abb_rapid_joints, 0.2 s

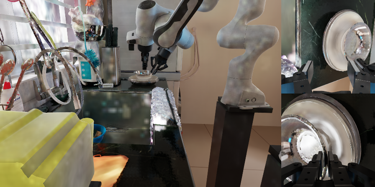R joints -117 20 85 -157 16 182 -11, 436 -468 84, 49 5 -87, -87 -6 -49, 8. L joints -38 24 -8 -109 -51 153 -52, 485 -290 160, 6 -61 -79, 5 -79 61, 50. Camera 432 704 296, 7 -95 -29, -100 -7 0
T_ROB_R: MoveAbsJ [-117.2,19.8,85.3,-156.9,15.9,181.6,-11.2], vmax, fine, tool0;
T_ROB_R: g_MoveTo 7.8;
T_ROB_L: MoveAbsJ [-38.2,23.8,-7.9,-108.7,-50.8,153.5,-51.5], vmax, fine, tool0;
T_ROB_L: g_MoveTo 49.8;

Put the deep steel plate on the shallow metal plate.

T_ROB_R: MoveAbsJ [-112.2,21.2,80.0,-156.7,15.4,183.5,-12.4], vmax, fine, tool0;
T_ROB_R: g_MoveTo 0.0;
T_ROB_L: g_MoveTo 50.1;
